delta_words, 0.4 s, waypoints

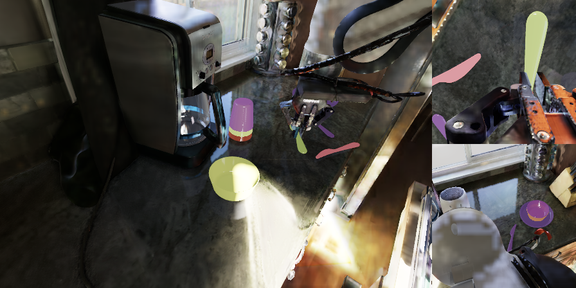R 233 349 513, -2 100 1, -100 -2 6, 15. Camera 430, 1 61 79, 100 -2 0

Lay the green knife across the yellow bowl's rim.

R left 129 up 2 near 98 cw 7 tipright 1 close 15
